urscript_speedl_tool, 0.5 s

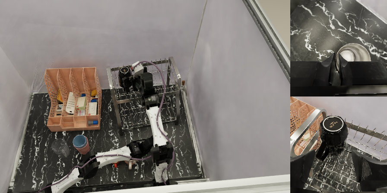R -74 991 807, -55 22 81, 82 -2 57, 89. L 97 1340 567, 64 56 53, 67 -8 -74, 6. Camera 1419, 0 82 57, 100 0 0

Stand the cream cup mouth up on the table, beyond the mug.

speedl(in_tool([0.000, 0.000, 0.000, 0.00, 0.00, 0.00]), a=5) # right
rq_move(0) # right
speedl(in_tool([0.000, 0.001, -0.001, 0.00, 0.00, 0.00]), a=5) # left
rq_move(255) # left
